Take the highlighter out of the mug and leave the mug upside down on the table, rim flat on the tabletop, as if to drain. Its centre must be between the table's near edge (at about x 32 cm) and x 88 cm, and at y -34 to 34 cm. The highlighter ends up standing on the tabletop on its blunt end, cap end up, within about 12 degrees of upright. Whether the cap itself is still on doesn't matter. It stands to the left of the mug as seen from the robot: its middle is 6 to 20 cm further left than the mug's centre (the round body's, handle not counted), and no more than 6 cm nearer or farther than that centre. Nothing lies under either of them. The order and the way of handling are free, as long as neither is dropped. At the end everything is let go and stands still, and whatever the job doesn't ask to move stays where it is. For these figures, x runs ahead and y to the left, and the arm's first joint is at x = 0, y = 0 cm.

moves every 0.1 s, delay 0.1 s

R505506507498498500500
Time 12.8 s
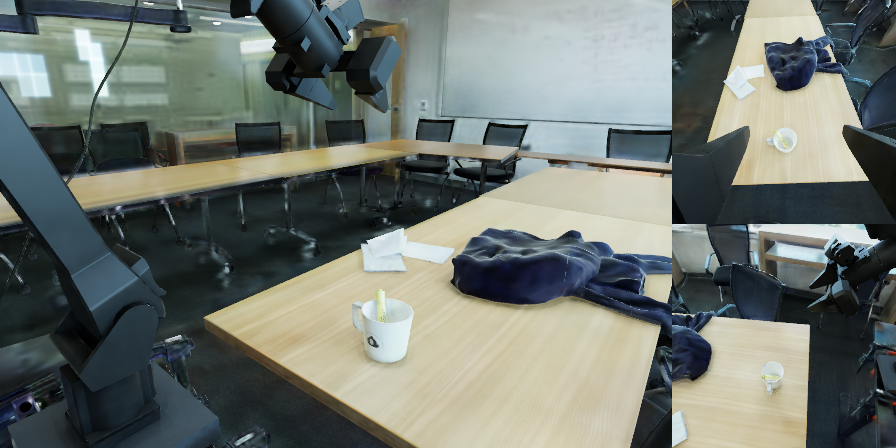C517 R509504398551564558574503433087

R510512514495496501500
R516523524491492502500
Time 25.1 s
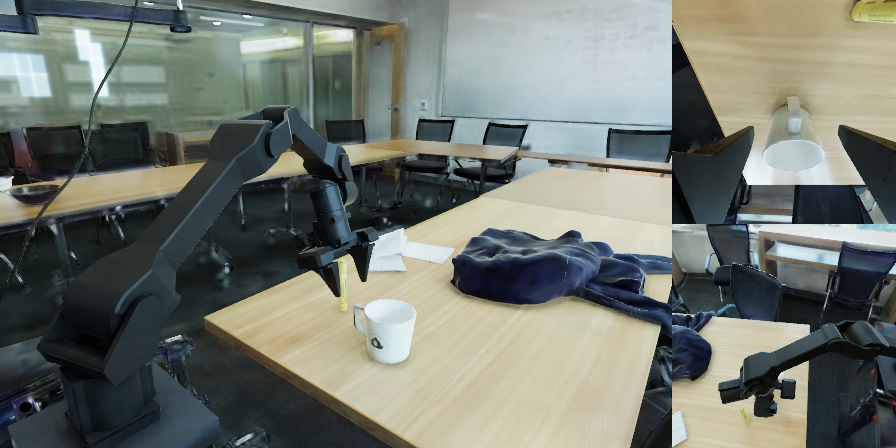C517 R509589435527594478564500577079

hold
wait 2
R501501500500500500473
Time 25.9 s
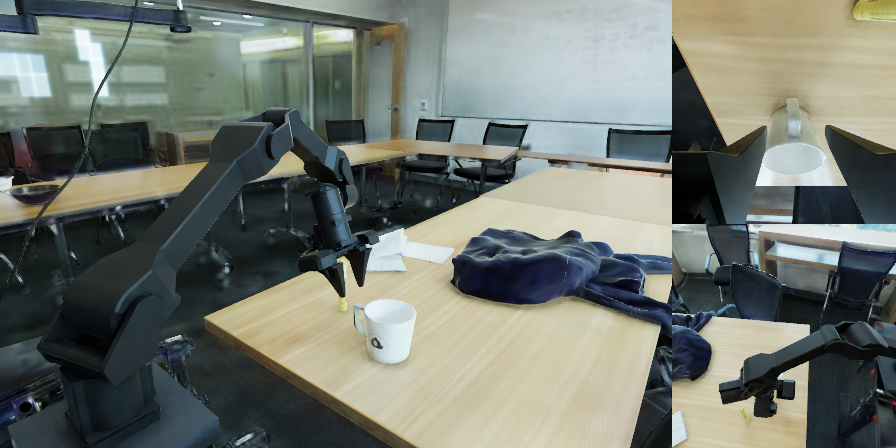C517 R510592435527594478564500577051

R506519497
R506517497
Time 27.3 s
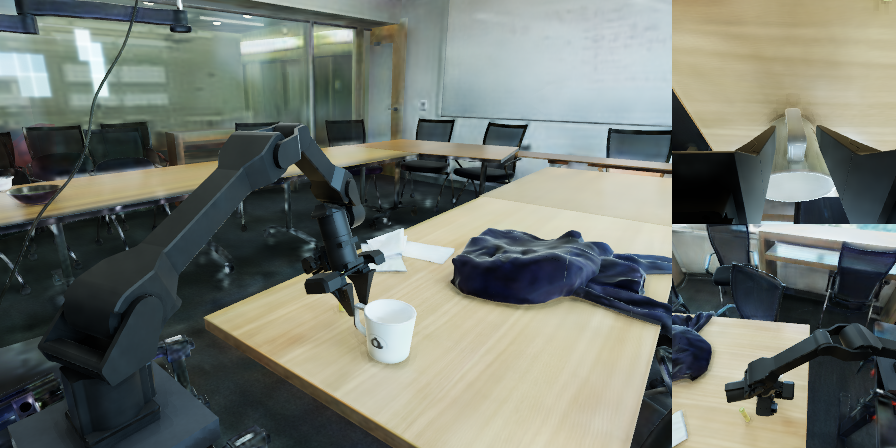C517 R512601433526594478564500576016

R500500500500500500485
R500500500500500500488
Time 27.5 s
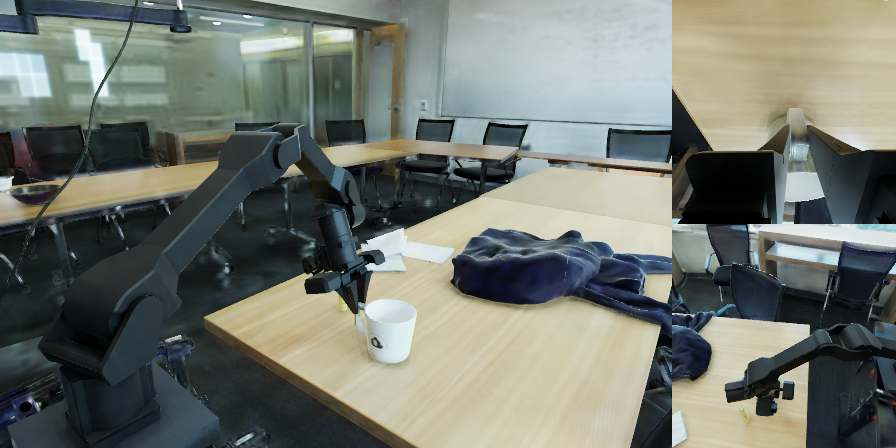C517 R512601433526594478565500576013

R500500500500500500488
R500500500500500500488
R501495500
R501489501501501499490
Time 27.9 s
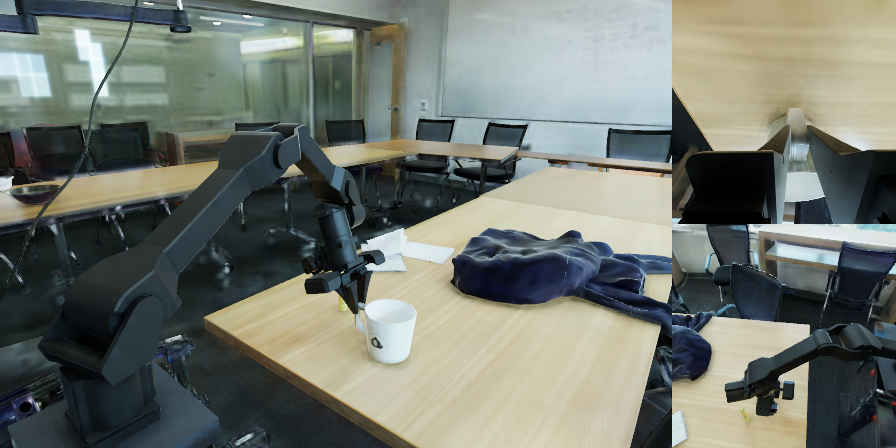C517 R512601433526594478565500576013

R504481505507505498490
R508473510512508497490
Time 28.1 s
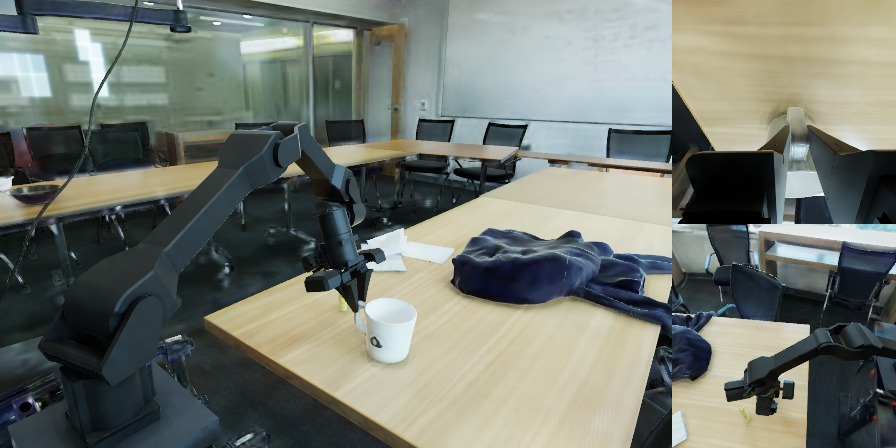C517 R512599433526594478565499576013

R515472518520514495490
R520472525527519494490
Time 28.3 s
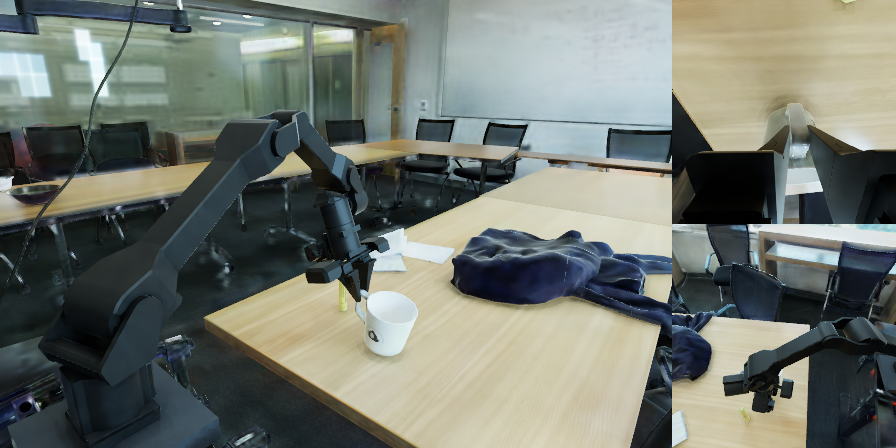C517 R514593435527595486570490570013

R524476529531521494490
R525478529532520495490
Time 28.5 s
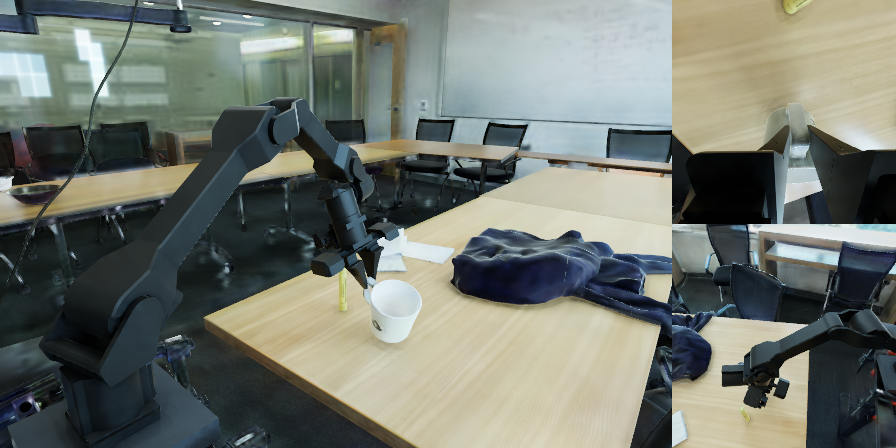C517 R520588442532595504581471551013

R526482528532519496490
R526484528533519497490
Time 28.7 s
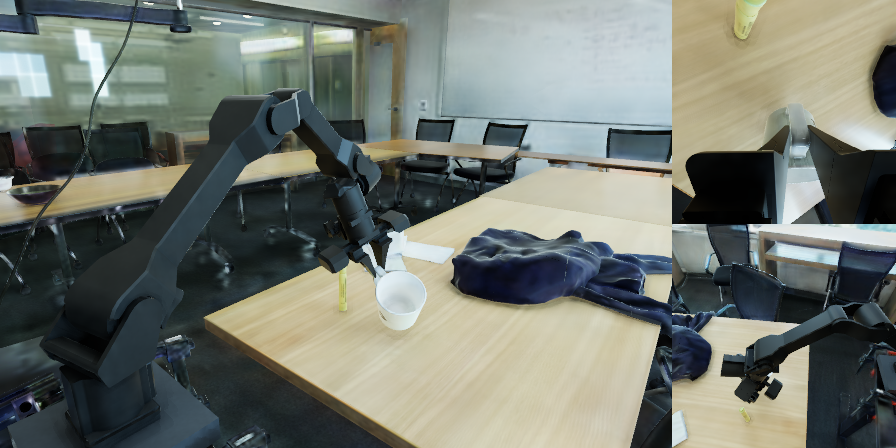C517 R525585447537591519585459533013

R526487527534518498490
R527489524534517499490
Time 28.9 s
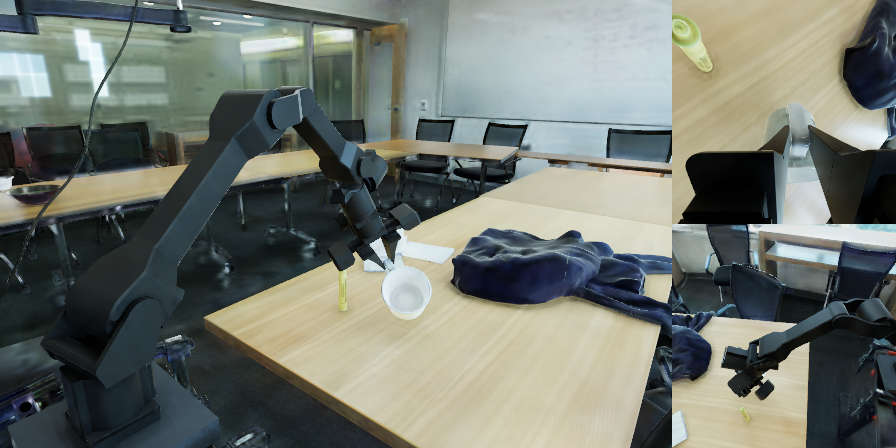C517 R530583452543584533587452511013

R526491521535515499490
R526491518536514500490
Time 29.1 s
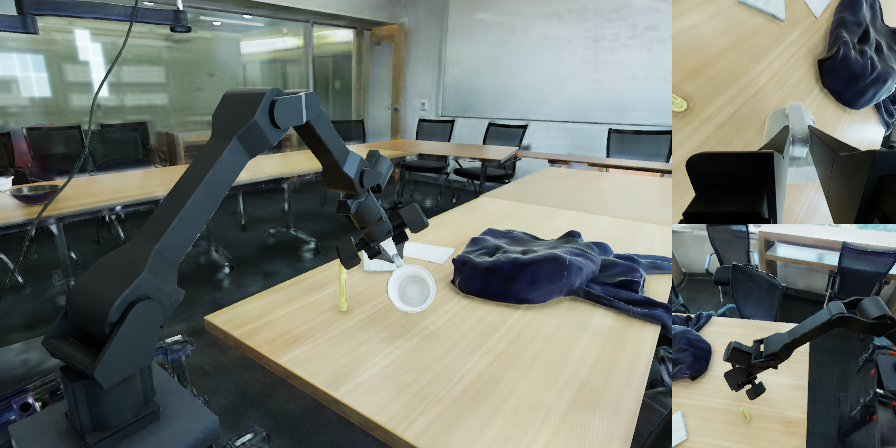C517 R534582456547577544587451494013

R523495512536512501490
R520496509537511501490
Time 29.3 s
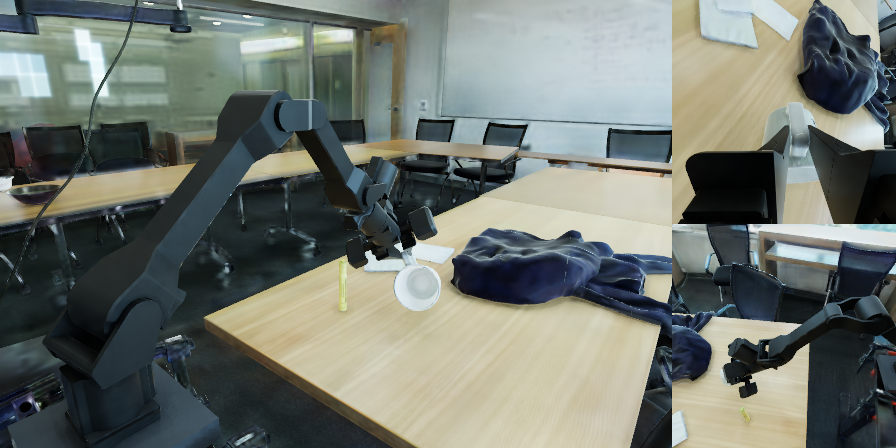C517 R541581459553561558584456469013

R516498500538509501490
R511500494538507501490
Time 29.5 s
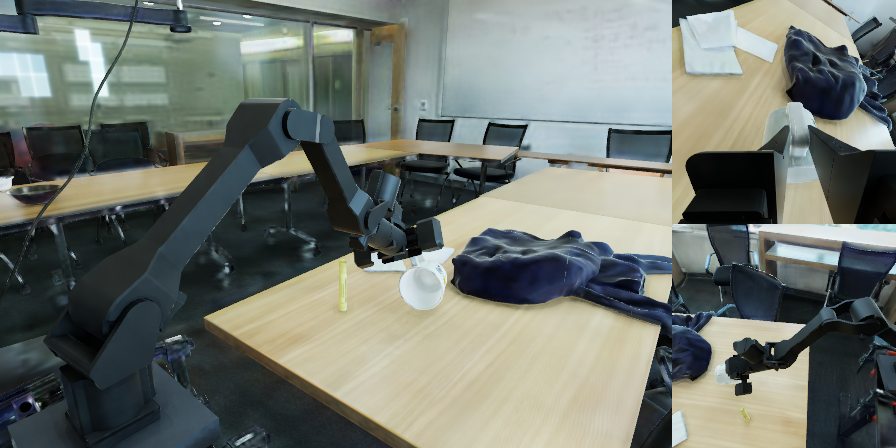C517 R545582459559545567581466452013

R504501485535504501490
R500502479533502500490
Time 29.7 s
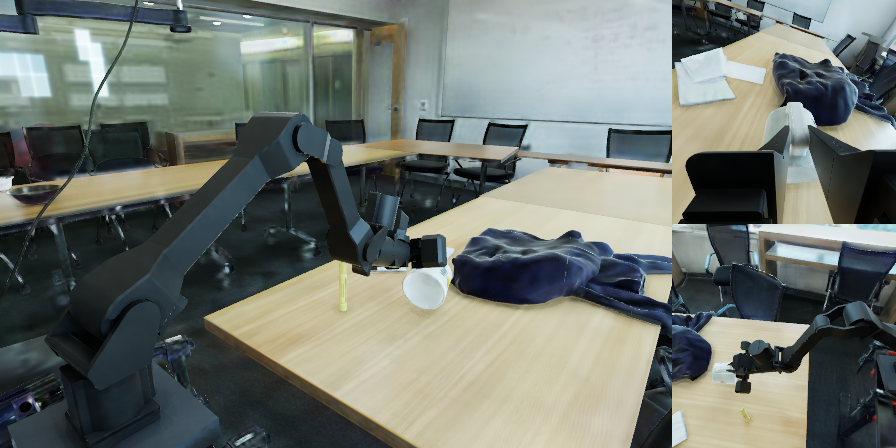C517 R546582457561528574579481442013

R495503478527500500490
R493504480521500500490
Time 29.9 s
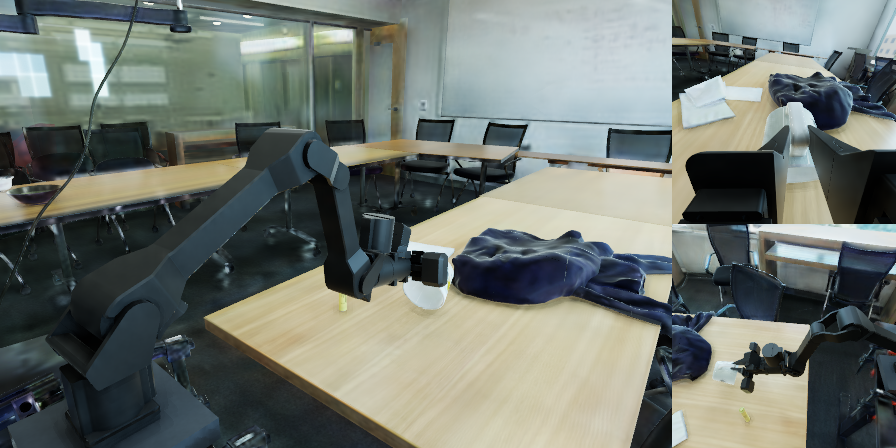C517 R545583452562512577578492438013

R493504486513499500490
R494504491508499500490
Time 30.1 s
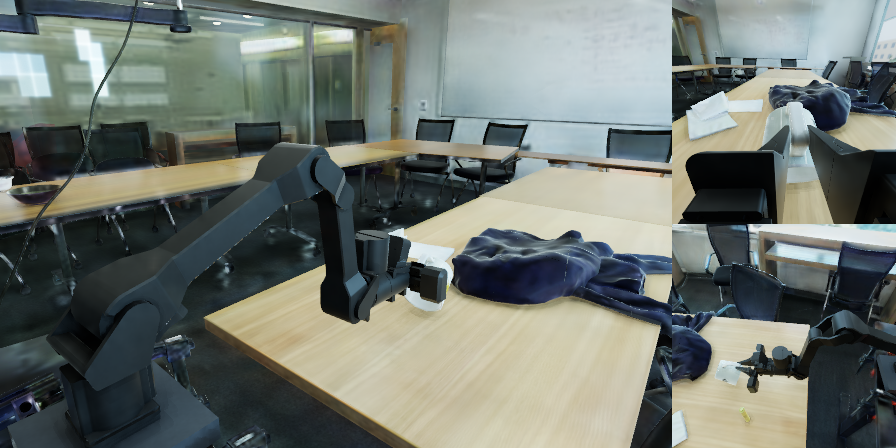C517 R544585449563505578578499437013

R497501496503500499490
R499498499
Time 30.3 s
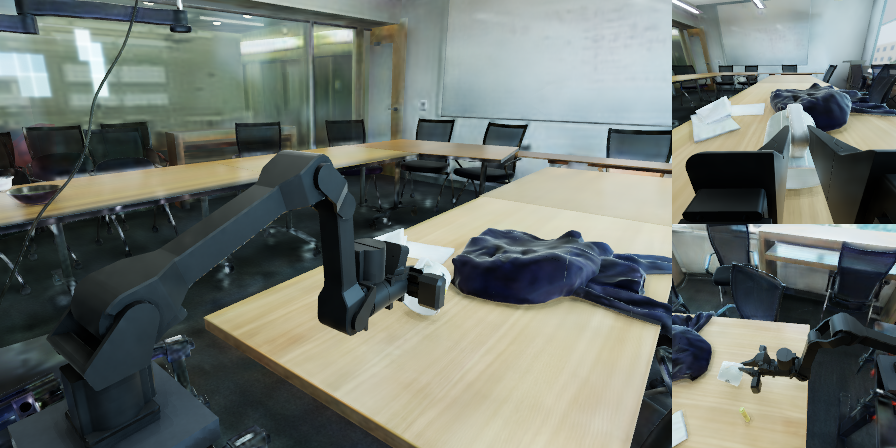C517 R543586448562503578578500438013

R500497501
R500497501
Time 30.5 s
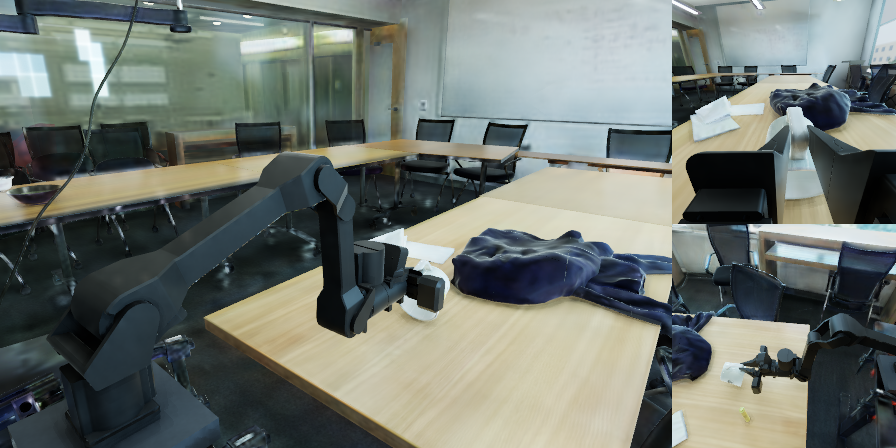C517 R543586448563503578578500437013

R500496501
R500498501
R500498501
R500498501
R500498500
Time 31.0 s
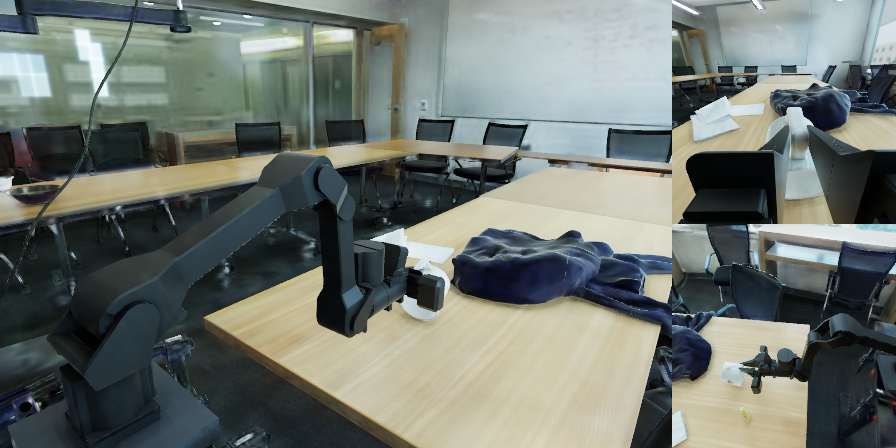C517 R543585448562503578578500438013

hold
hold
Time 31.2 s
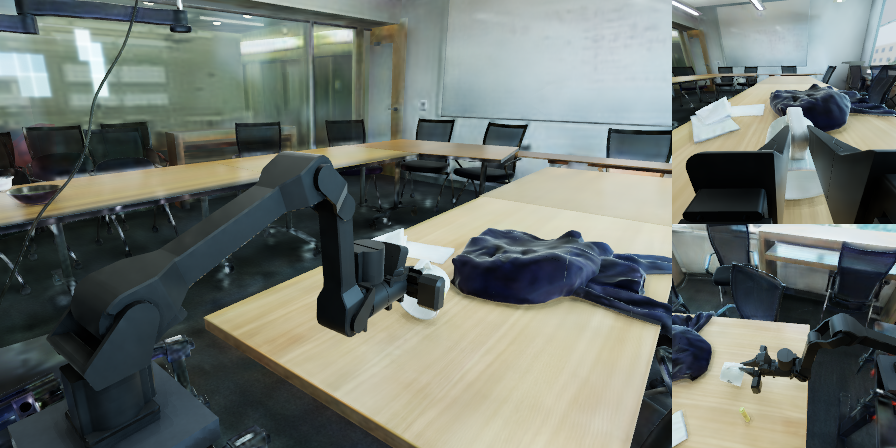C517 R543585448562502578578500438013

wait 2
R500503499500500500506
R499507498
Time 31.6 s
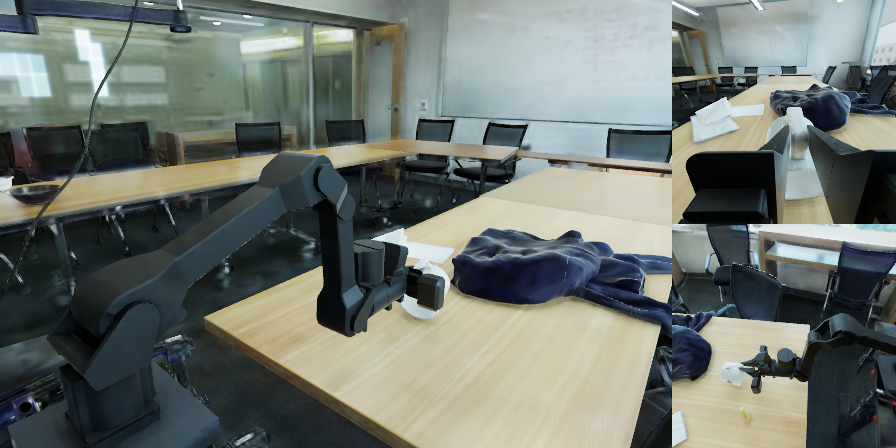C517 R543585448562502578578500438013

R498506497500500501500
R496506496499500502500
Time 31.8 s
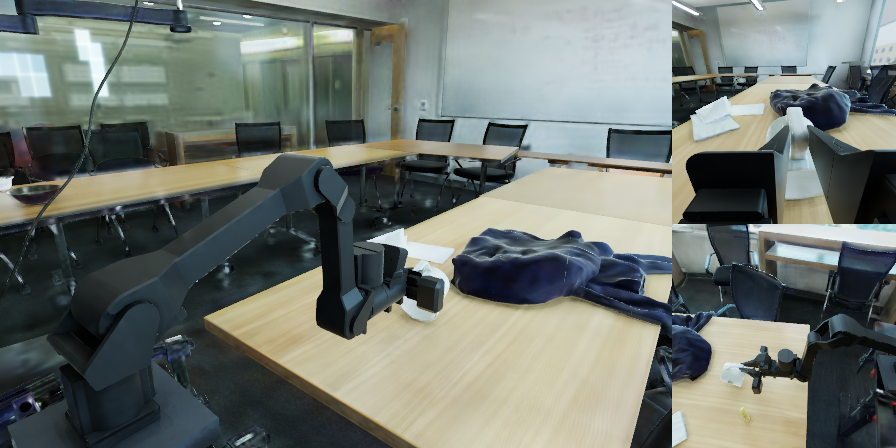C517 R543586447562502578578500438013

R492507491497500503500
R490509487495500504500
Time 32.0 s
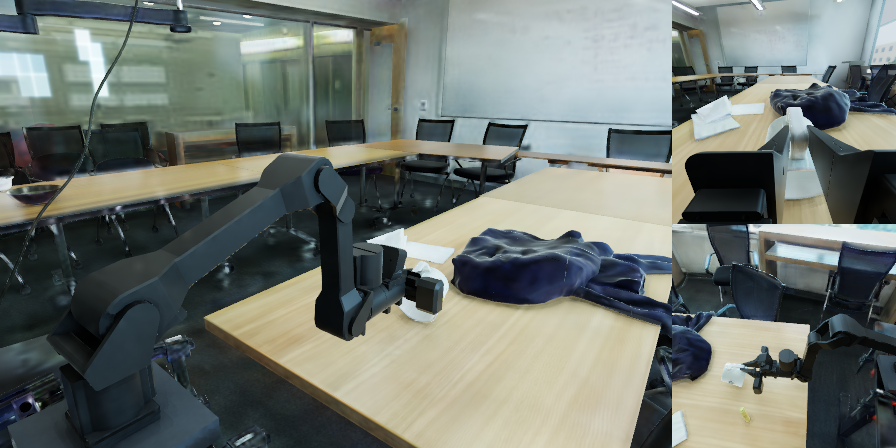C517 R542586446562503578578500438013

R489511486495500504500
R489513485495500504500
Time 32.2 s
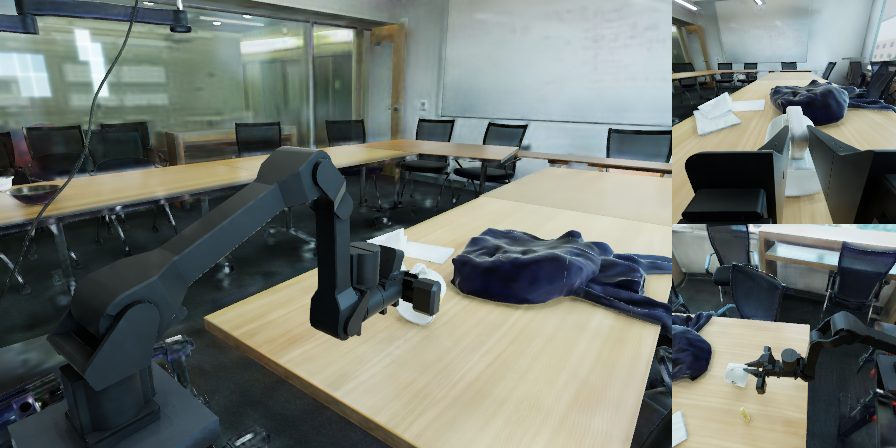C517 R539587443562507578578500438013

R487516486494499505500
R487517485494500505500
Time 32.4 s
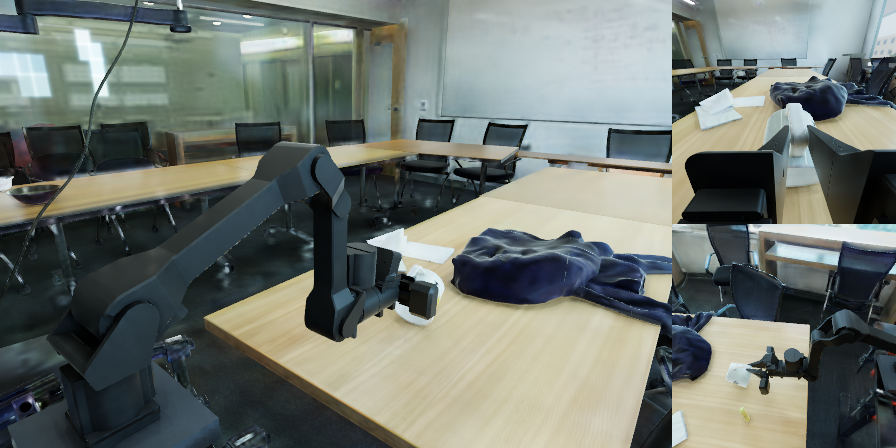C517 R538587441562509578578500437013

R488520486494500505500
R489522486493500505500
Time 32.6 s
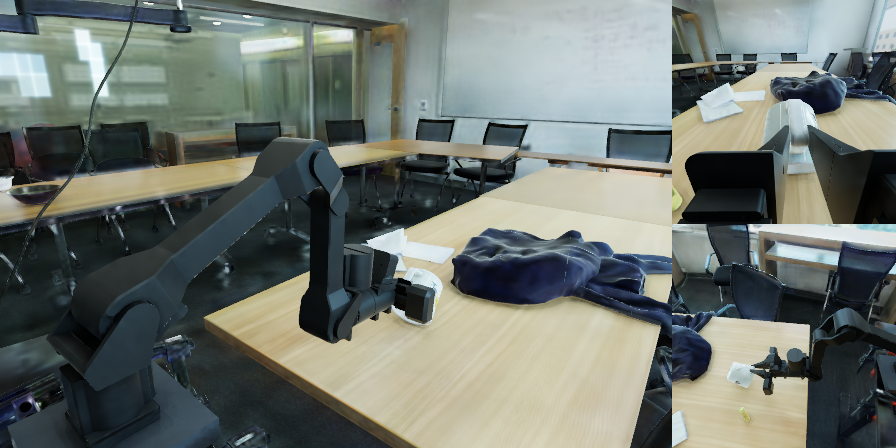C517 R535589438562513578578500438013

R489524487493500506500
R489523488493500505500
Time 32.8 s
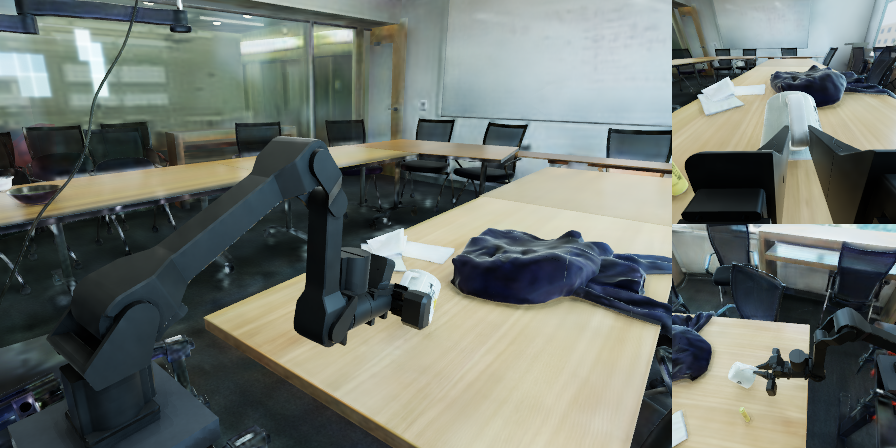C517 R533593436561519577578500438014

R490522489494500505500
R492522489494500505500
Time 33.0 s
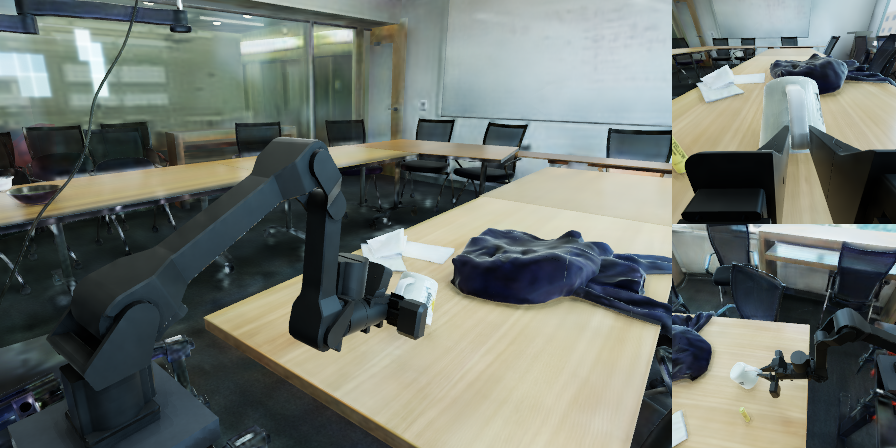C517 R531597434561523576578500438014

R493522490494500505500
R494521492495500504500
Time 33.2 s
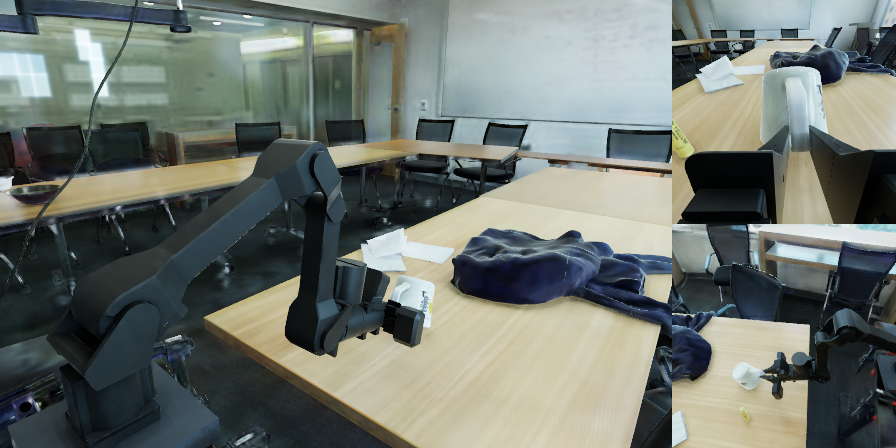C517 R530599432560527575578500438013

R494519494496500504500
R495517495496500503500
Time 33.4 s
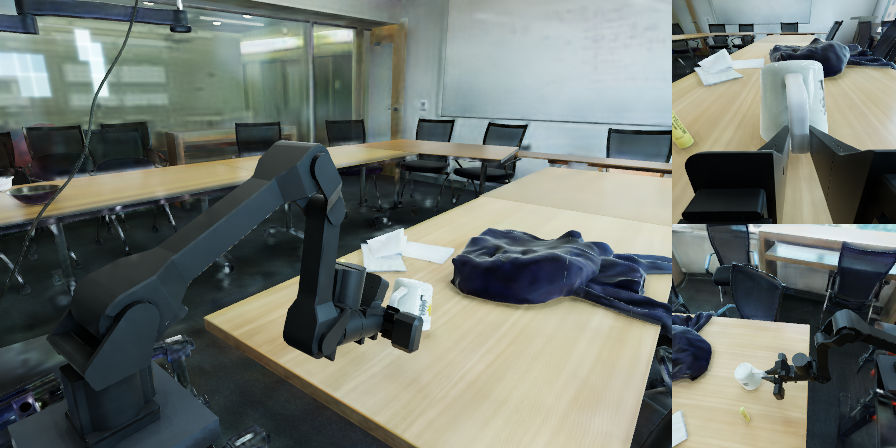C517 R529603431560530575578500438013

R497512496497500503500
R498507498
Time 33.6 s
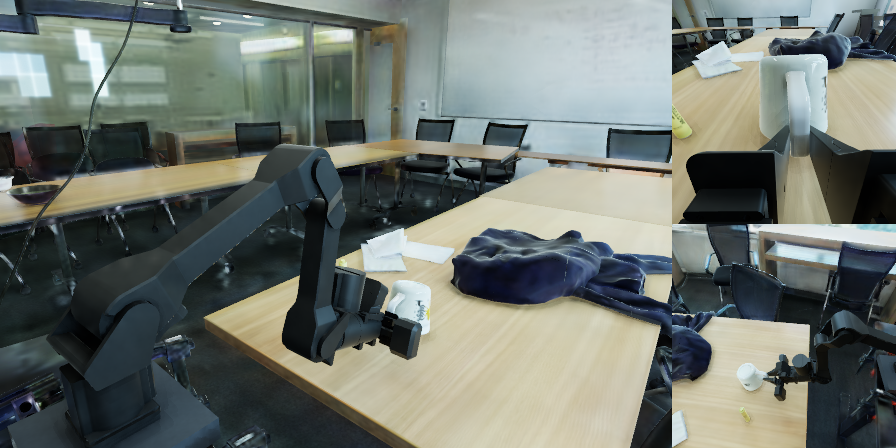C517 R529605430559532574578500437012

R498504498
R498504498
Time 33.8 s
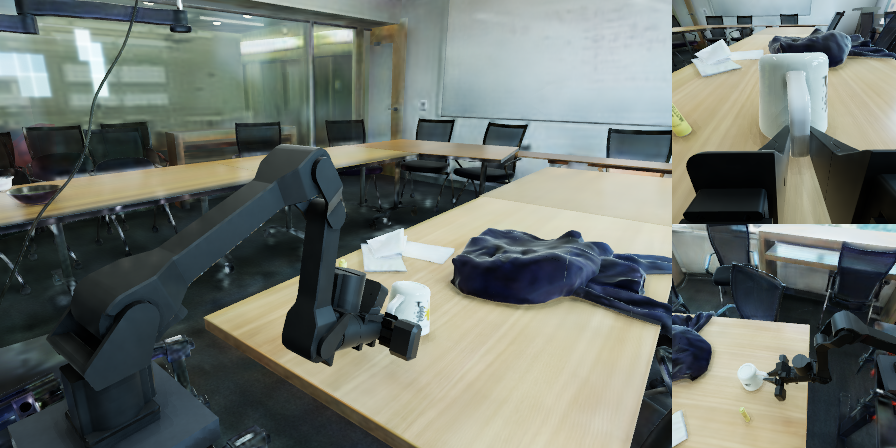C517 R529605430559532574578500437012

R499504498
R499503499
R499503499
R499502499
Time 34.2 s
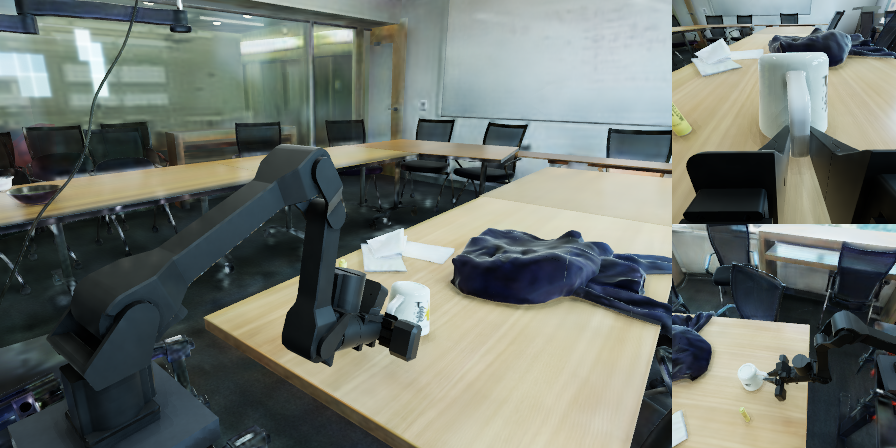C517 R529605430559533574578501437012

R500502499
hold
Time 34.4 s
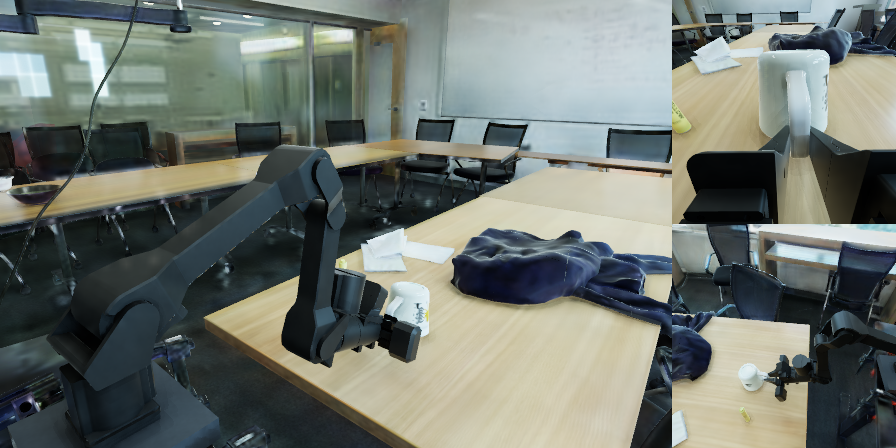C517 R528606430559533574578501437012

hold
hold
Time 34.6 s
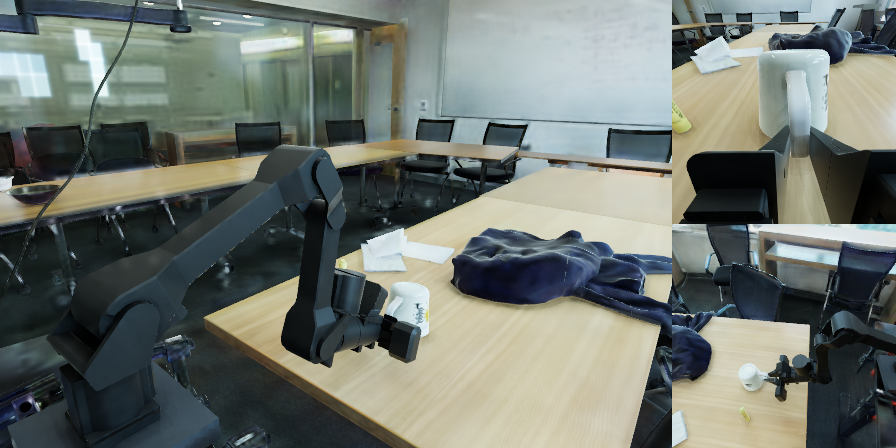C517 R528606430559534574578501437012

R499502500
R499503500499500500500
R499504499
R500504499
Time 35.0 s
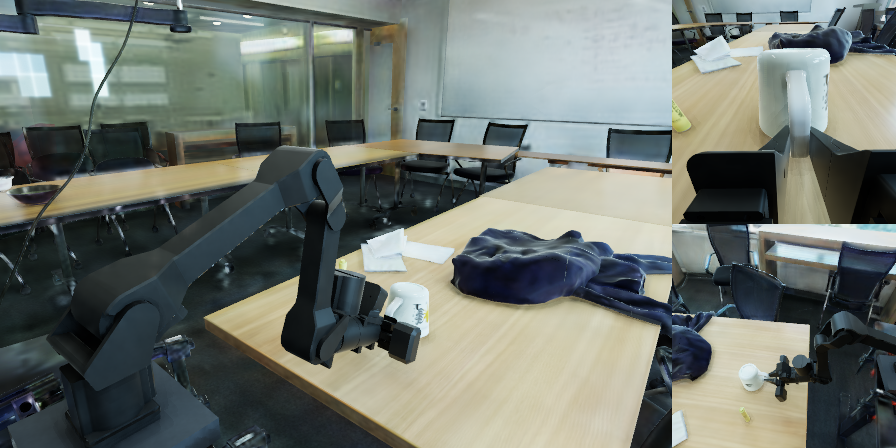C517 R528607430559534574578501437012

R499505498499500501500
R499504499
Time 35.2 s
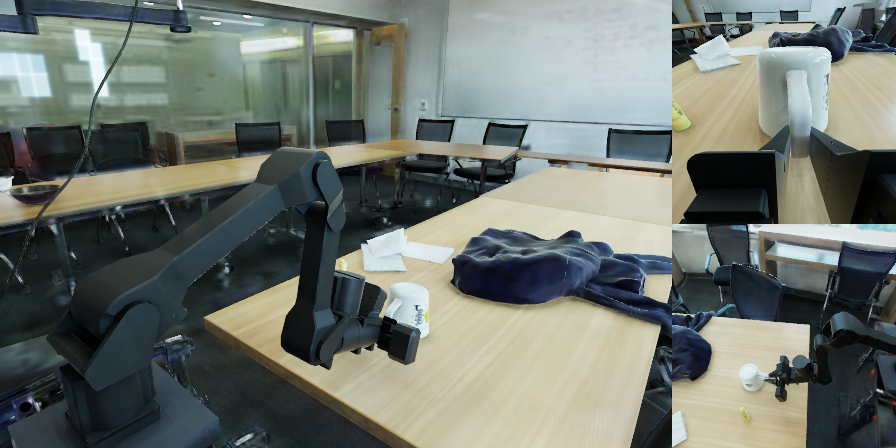C517 R528607430559534573578501437012

R499505499498500501500
R499506499
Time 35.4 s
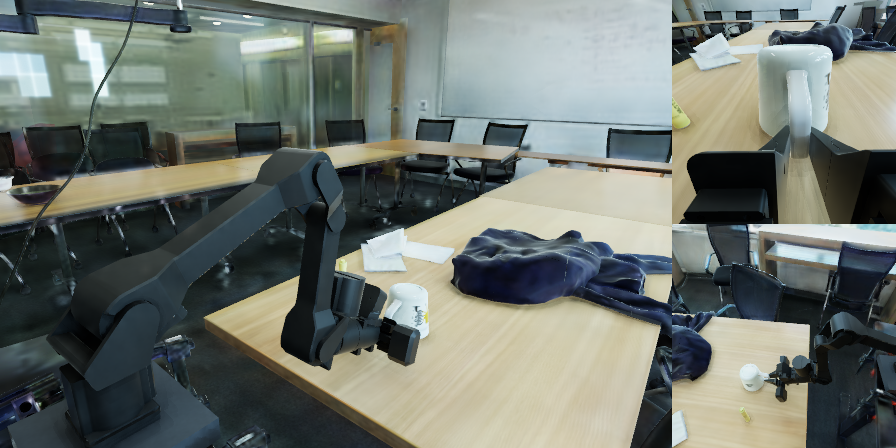C517 R528608430558535573578501437012

R500504499
R500504499499500501500
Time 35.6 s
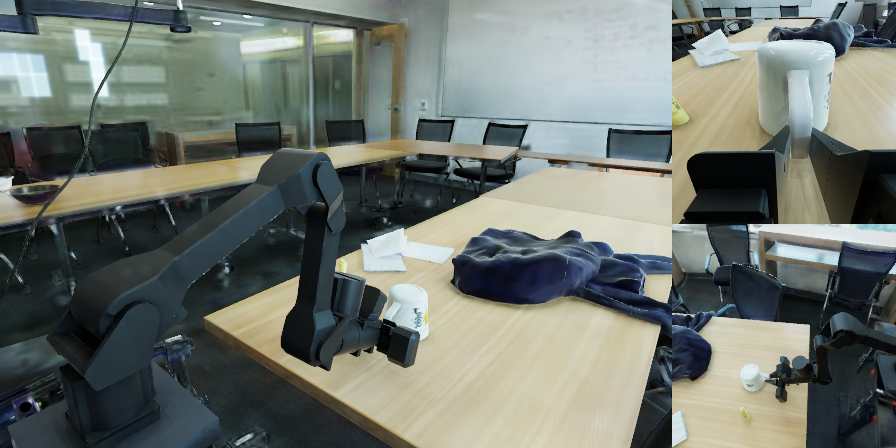C517 R528609429558536573578501437012

R499505498
R499505499
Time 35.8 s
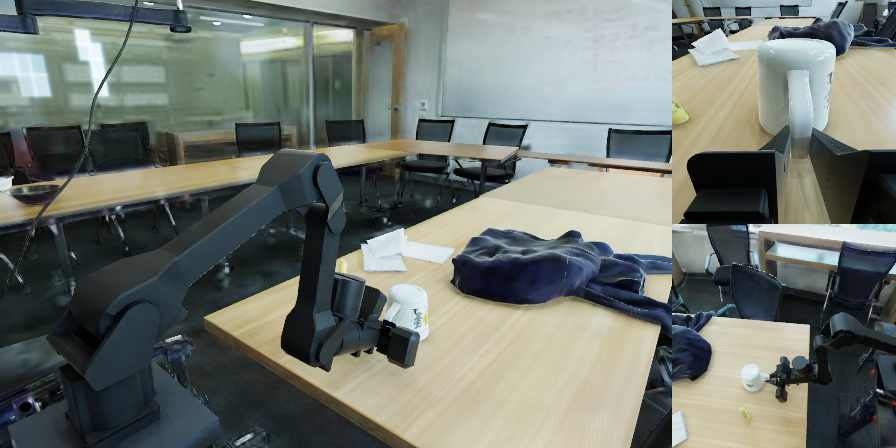C517 R528609429558536573578501437012

R499505499499500501500
R499506499498500501500
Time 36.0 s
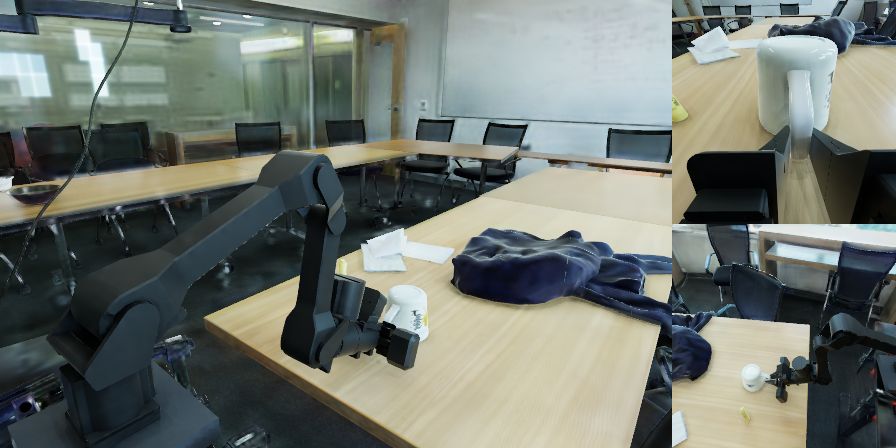C517 R527610429558537573578501437012

R499505499
R500500500500500500500
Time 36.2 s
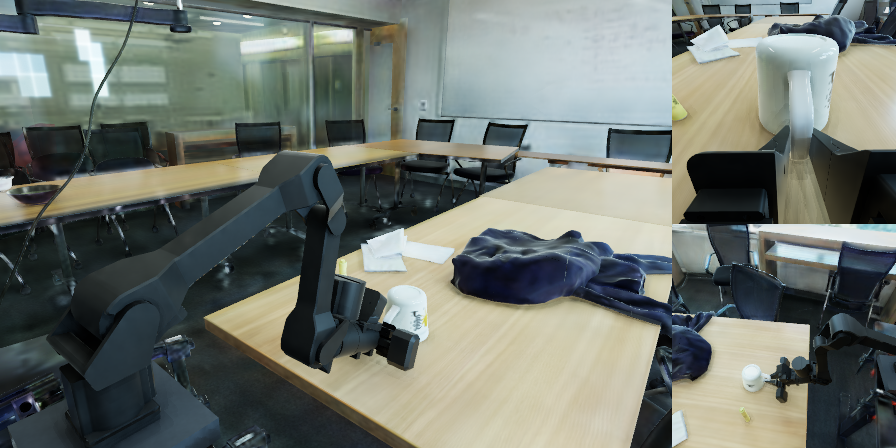C517 R528610429558537573578501437012

R500500500
R499501499
R500501498
R499502499499500500528
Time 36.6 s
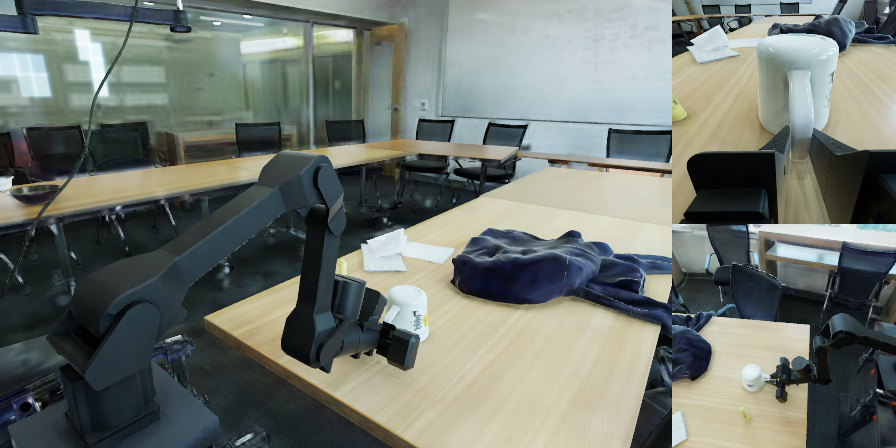C517 R528610429558537573578501437012

R499501499499500500528
R499502499499500500517
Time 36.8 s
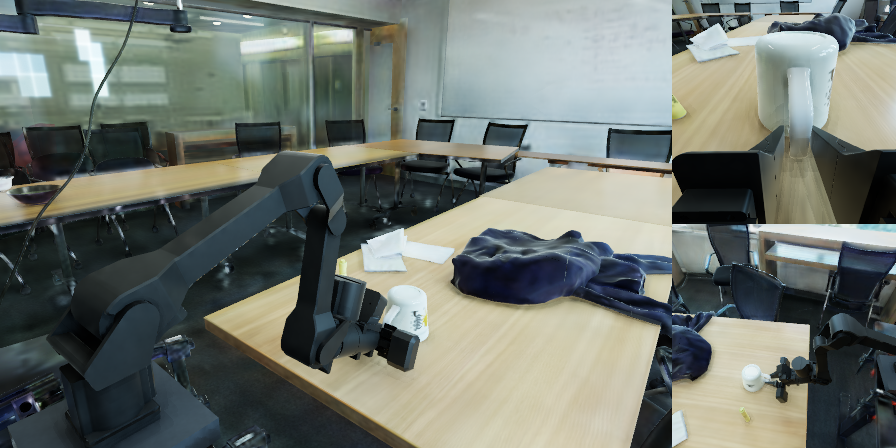C517 R527611429558538572578501437032

hold
hold
